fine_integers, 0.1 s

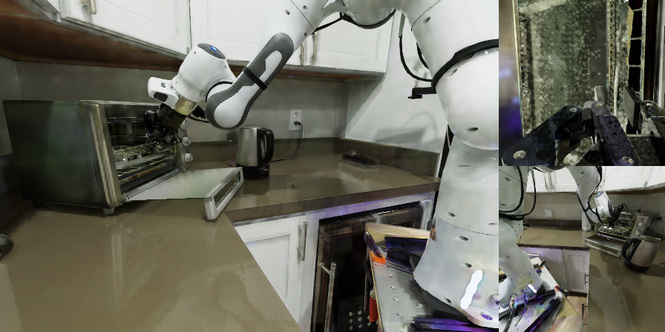R 780 -56 155, 69 -8 -72, -72 -13 -68, 23. Camera 228 525 264, 35 -91 -23, -93 -37 1
77970,-5612,15486,-18998,17221,-8398,2342

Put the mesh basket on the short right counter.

74681,-6222,15636,-21140,18303,-6887,2355
